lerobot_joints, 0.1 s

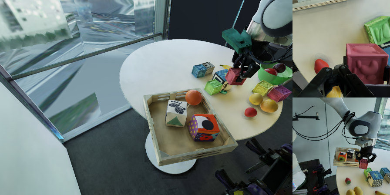R joints -19 7 4 -132 -1 138 109, 502 -143 149, 0 0 -100, 83 -56 0, 50. Camera 323 445 518, 57 -39 -72, -56 -83 0
{"j1.pos": -19.5, "j2.pos": 7.1, "j3.pos": 3.9, "j4.pos": -132.1, "j5.pos": -0.8, "j6.pos": 138.3, "j7.pos": 108.5, "grip.pos": 57}

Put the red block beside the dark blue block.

{"j1.pos": -19.3, "j2.pos": 9.2, "j3.pos": 4.0, "j4.pos": -129.1, "j5.pos": -1.0, "j6.pos": 137.3, "j7.pos": 108.0, "grip.pos": 12}
